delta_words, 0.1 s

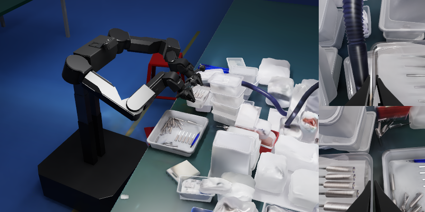R 187 1117 1689, 69 70 -16, -38 16 -91, 5. L 246 1118 1840, 67 71 -22, -39 9 -91, 9. Base. Camera 1248, 0 56 83, 100 0 0

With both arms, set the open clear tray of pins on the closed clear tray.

R right 7 down 2 away 4 tipaway 0 close 5 L right 6 away 6 tipleft 1 close 9 B500500500
